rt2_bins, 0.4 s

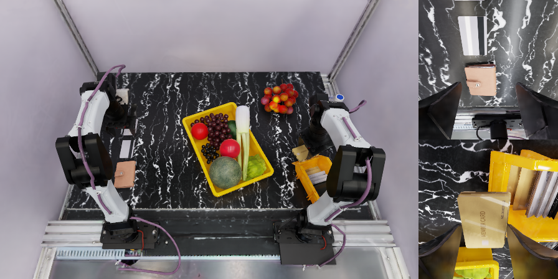R 283 -343 99, 4 -24 -97, -93 -36 5, 57. L 341 350 140, 18 -1 -98, 1 -100 1, 71. Camera -172 14 963, 50 1 -86, 0 -100 -1

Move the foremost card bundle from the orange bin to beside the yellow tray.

0 163 149 125 128 128 121 119 128 128 128 128 128 128 48
